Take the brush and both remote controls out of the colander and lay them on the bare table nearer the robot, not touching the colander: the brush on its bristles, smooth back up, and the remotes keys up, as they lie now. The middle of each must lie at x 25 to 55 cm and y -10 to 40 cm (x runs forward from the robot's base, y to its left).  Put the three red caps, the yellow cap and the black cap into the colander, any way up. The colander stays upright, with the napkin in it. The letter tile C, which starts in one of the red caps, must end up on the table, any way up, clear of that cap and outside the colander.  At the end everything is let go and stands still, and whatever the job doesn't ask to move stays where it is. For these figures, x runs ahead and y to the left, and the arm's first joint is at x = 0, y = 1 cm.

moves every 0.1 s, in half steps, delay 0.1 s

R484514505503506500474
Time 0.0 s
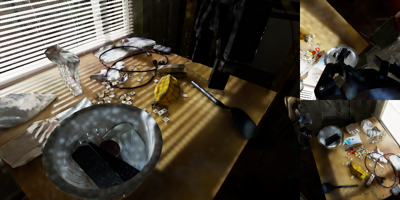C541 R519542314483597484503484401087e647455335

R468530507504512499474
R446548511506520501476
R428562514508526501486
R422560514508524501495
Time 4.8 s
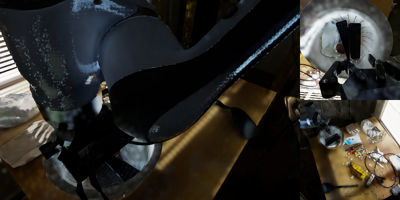C541 R464595320486597522431506427061e581486329

R497586520498490504500
R499580518497490502500
R496566515497492502500
R495554514497494502500
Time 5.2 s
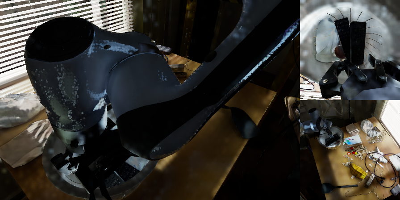C541 R464609324486596522433507426061e578491329

R493538510497494502500
R492528506495494504500
R491514504495494504500
R491506504495494504500
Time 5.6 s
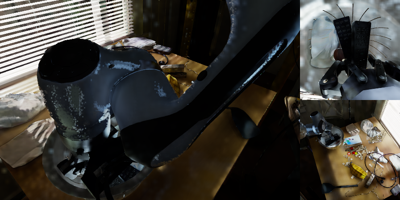C541 R464613325486596522433507426061e576494329

R492502503497494502500
R491502502497494502500
R493502500497494502500
R493502500497494502500
R494502502497496502460
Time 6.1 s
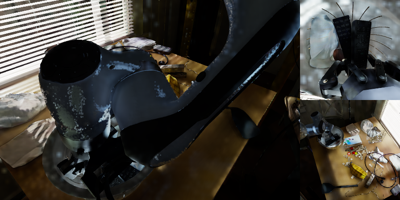C541 R463614325485596522434507425061e576494329

R497504500497496502460
R502502499497498500460
R505502496497500500460
R506502498499500498460
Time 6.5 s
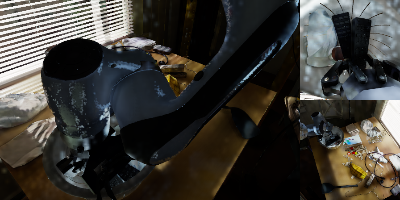C541 R462614325483596521435505424051e576494330

R506502498499500498460
R506502498
R506502498
R506502498
R506502498
R506502498
R506502498
R508488501
R512476503
R516458508
R521442511
R522420516
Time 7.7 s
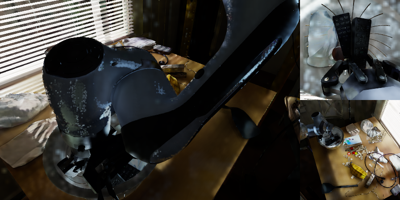C541 R463613325484597520435505424051e576493330

R524404519
R526402518
R528406517
R524430512
